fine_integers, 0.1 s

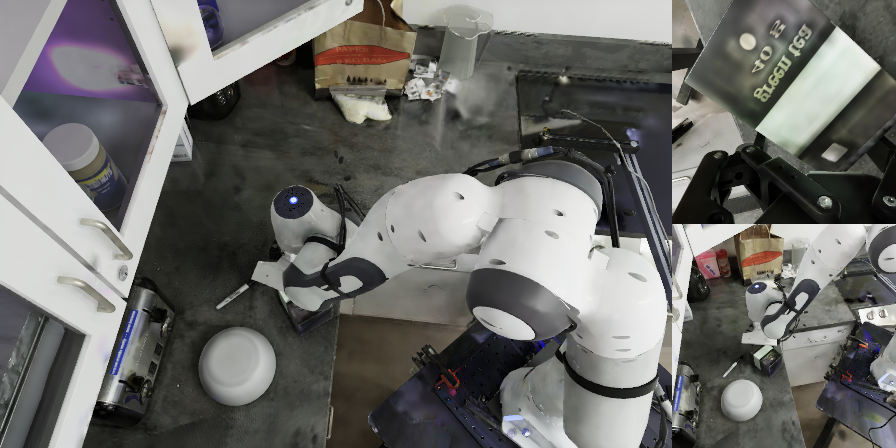R 523 202 63, 0 0 -100, 88 47 0, 87. Camera 151 417 1152, 35 -29 -89, -64 -77 0
52253,20223,6301,-16134,-26948,-81,8742

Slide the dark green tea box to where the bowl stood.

52296,20021,6108,-16122,-26965,-12,8778
